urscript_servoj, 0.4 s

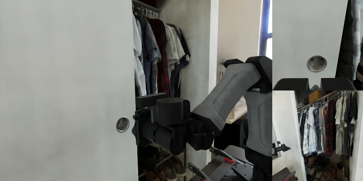R joints 12 101 56 42 75 0, 427 -79 191, 45 -89 -1, -89 -45 3, 0. Camera 459 358 387, -10 -99 -11, -99 10 -3
servoj([0.2037, 1.7567, 0.9827, 0.7316, 1.3078, 0.0067])
rq_move(255)

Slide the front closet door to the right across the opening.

servoj([0.0609, 1.8875, 1.1506, 0.6996, 1.3338, 0.0148])
